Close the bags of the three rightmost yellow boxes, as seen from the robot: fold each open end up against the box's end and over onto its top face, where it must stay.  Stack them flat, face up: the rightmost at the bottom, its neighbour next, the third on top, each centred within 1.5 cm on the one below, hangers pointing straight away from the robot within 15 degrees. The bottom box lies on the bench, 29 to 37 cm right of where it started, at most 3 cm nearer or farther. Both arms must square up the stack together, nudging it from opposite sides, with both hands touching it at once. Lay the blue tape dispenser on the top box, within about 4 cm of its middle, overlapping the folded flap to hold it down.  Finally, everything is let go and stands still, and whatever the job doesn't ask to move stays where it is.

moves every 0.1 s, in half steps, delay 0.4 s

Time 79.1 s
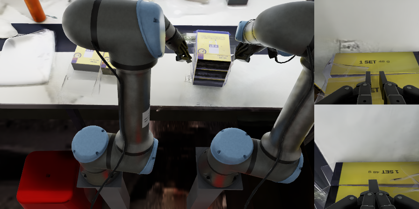C559 R581734453443582507489501401000 L535733451557582494512499599014

R495520491 L500524504499500498492
R494516494 L500522504499500498493
R494516494 L500520504
R494514494 L501520502
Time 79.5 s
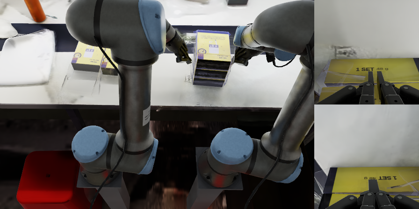C559 R580738451443582507489501401000 L535737453557582494512500599007

R496514493 L500518504
R494512494 L500516504
R495510498 L503514501
R493510499 L504514500
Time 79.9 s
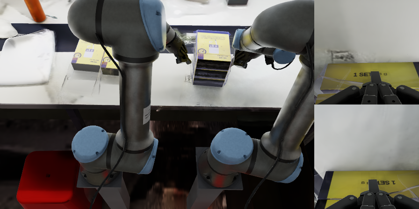C559 R580740450443582507489501401000 L536740454557582494512499599000

R493508499 L505512497
R493508499 L505512497
R493506499 L505510497
R494506501 L505512497
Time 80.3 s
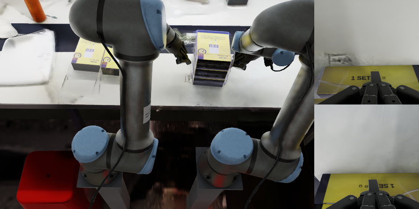C559 R579742450443582507489501401000 L536741455557582494512499599000

R493506499 L505512497
R496506500 L505512497
R495506498 L505510497
R496506500 L503510498
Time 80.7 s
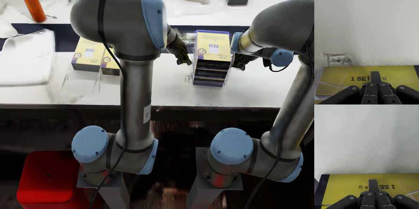C559 R578743450443582507489501401000 L537742454557582494512499599000

R493506499 L504508500
R493504499 L504508500
R493502499 L505508497
R494502501 L505508497
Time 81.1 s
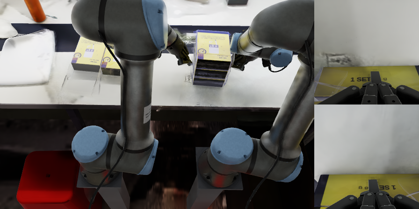C559 R577743450443582507489501401000 L538743454557582494512499599000

R494502501 L505508497
R494502501 L503508498
R495502498 L502508499
R495502498 L501508497
